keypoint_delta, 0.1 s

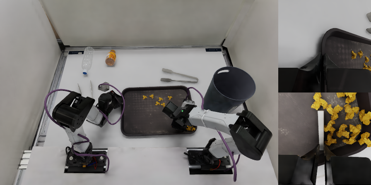R 190 923 340, 16 92 36, 91 0 -41, 8. L -123 924 523, 29 41 86, 79 -62 3, 7. Camera 945, -2 86 52, 100 2 0

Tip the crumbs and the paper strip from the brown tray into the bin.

R485477511511501495497500500 L500503500495507497507498498
